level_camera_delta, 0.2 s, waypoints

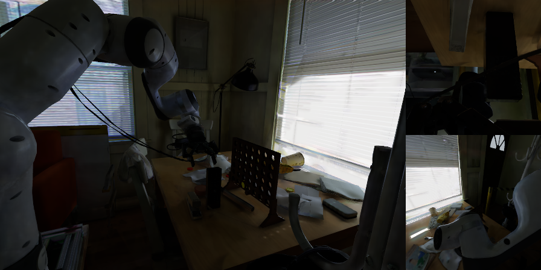R 13 277 726, 27 66 -70, 93 2 38, 88. Camera 430, 0 21 98, 100 -2 0

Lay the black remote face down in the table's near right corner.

R512502507487502493501
